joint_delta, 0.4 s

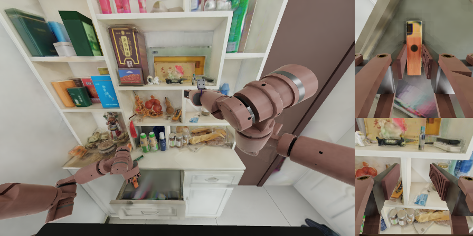R joints -8 107 59 -108 -26 120 29, 517 -75 508, 99 4 -14, 5 -100 2, 45. L joints -112 -83 144 -113 -18 113 -110, 417 290 -50, 14 10 -99, 59 -81 0, 21. Torso joints 222. Base. Camera 49 -1 623, 88 2 -48, 1 -100 -1

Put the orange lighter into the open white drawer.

R492465548555498385492502 L504500500506507490503513 B500500500
